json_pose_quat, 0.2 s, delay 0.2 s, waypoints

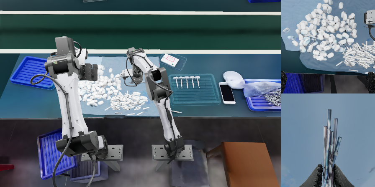R 435 2 15, -3 -1 -100, 100 -2 -3, 15. L 274 232 322, 48 3 -87, 3 -100 -1, 94. Camera -173 -8 945, 49 -1 -87, 0 -100 1
{"right": {"position": [0.435, 0.002, 0.015], "rotation": [0.009, -0.714, -0.700, 0.013], "gripper": 0.015}, "left": {"position": [0.274, 0.232, 0.322], "rotation": [0.010, -0.968, -0.012, -0.250], "gripper": 0.094}}

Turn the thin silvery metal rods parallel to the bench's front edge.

{"right": {"position": [0.442, 0.002, 0.055], "rotation": [-0.010, -0.713, -0.700, -0.026]}}
